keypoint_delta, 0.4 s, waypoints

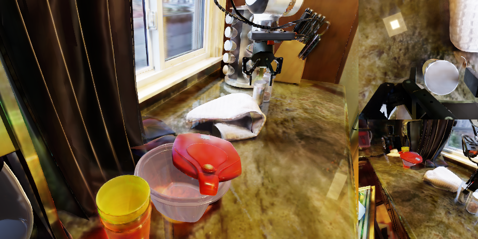R 300 286 805, -3 95 -31, -99 2 16, 68. Camera 371, -1 47 88, 100 1 0

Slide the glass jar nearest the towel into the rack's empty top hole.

R502503498502504505493500503
